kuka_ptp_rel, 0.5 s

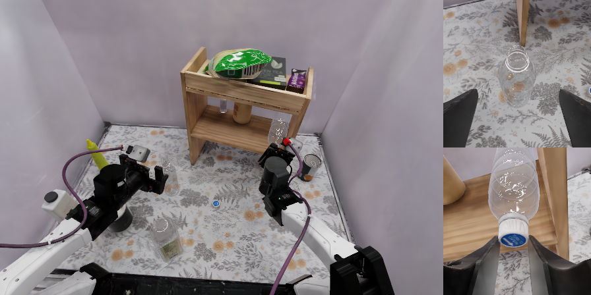R joints 24 76 46 27 40 19, 415 -230 263, 96 -27 -3, -27 -92 -28, 29. L joints -24 56 41 -2 -4 -2, 323 175 232, 91 -32 -28, -33 -94 1, 84. Camera -110 -50 866, 66 1 -75, 4 -100 3

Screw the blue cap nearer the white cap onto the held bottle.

R: PTP_REL {A1 0.02, A2 0.05, A3 -0.16, A4 0.15, A5 -0.03, A6 -0.01}
R: GRIP(0.0)
L: PTP_REL {A1 -0.03, A2 -0.05, A3 -0.05, A4 0.03, A5 -0.02, A6 -0.01}
L: GRIP(84.7)
